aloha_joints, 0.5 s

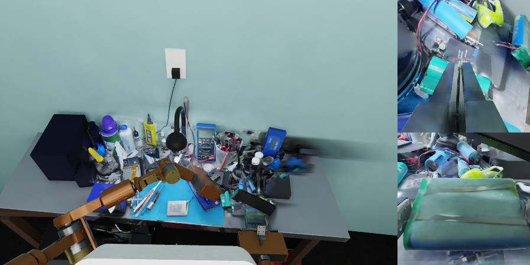R joints 95 -89 -114 -103 -62 42 73, 399 -254 32, 97 -1 -24, -1 -100 0, 73. L joints 27 100 -45 -61 -58 53 2, 502 -128 65, 5 -75 -67, -85 -38 37, 0. Camera -15 -23 960, 68 -1 -73, 1 -100 2
[0.463, 1.738, -0.782, -1.068, -1.015, 0.925, 0.032, 0.00, 1.663, -1.551, -1.993, -1.801, -1.079, 0.735, 1.269, 0.87]

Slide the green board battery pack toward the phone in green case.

[0.462, 1.733, -0.781, -1.070, -1.007, 0.927, 0.022, 0.00, 1.634, -1.503, -1.981, -1.823, -1.073, 0.713, 1.303, 0.71]
